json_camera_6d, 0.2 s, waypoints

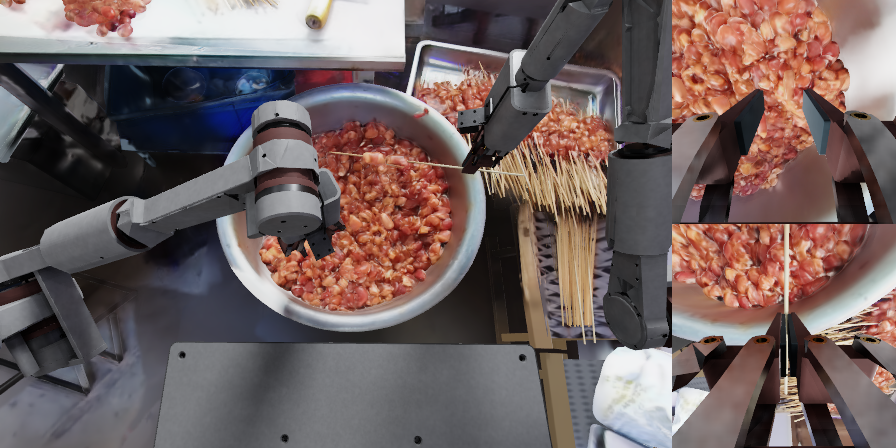R 220 -96 564, 2 34 94, 14 -93 34, 2. L -35 33 569, 2 34 94, -90 42 -13, 35. Camera 953, -2 -35 -94
{"right": {"position": [0.220, -0.096, 0.564], "rotation": [-0.989, -0.130, 0.065, 0.145, -0.931, 0.336], "gripper": 0.002}, "left": {"position": [-0.035, 0.033, 0.569], "rotation": [0.442, 0.839, -0.317, -0.897, 0.423, -0.131], "gripper": 0.035}}

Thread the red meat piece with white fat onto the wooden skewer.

{"right": {"position": [0.220, -0.096, 0.564], "rotation": [-0.989, -0.130, 0.066, 0.145, -0.930, 0.337], "gripper": 0.000}, "left": {"position": [-0.040, 0.042, 0.582], "rotation": [0.370, 0.871, -0.323, -0.929, 0.355, -0.106], "gripper": 0.035}}
